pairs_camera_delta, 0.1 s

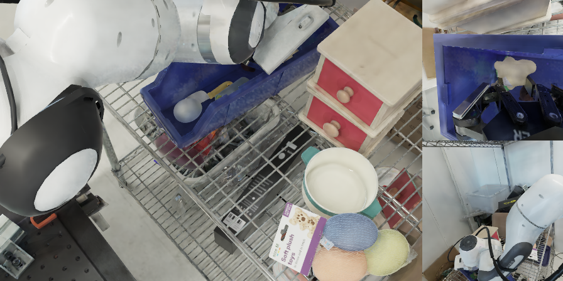R 137 -170 1026, 38 28 88, -71 70 9, 44. Camera 885, 0 -45 -89

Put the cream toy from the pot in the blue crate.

position x=+1 y=+1 z=+0 rotation rx=+0.1 ry=+0.2 rz=+0.1 grip=-10
